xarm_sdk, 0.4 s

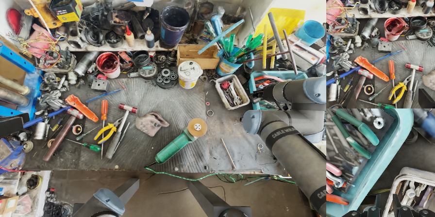R 574 -430 93, 32 6 -94, -52 84 -13, 20. L 376 362 428, 49 -1 -87, 0 -100 1, 88. Camera 294 -10 795, 28 1 -96, 2 -100 -1
right.set_servo_cartesian([574.1, -429.6, 92.9, -172.4, 17.8, -145.9])
right.set_gripper_position(192)
left.set_servo_cartesian([376.4, 361.8, 428.3, 179.1, -29.2, 0.2])
left.set_gripper_position(850)

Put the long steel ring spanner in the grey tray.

right.set_servo_cartesian([553.5, -549.0, 93.7, -167.5, 16.6, -125.4])
right.set_gripper_position(195)
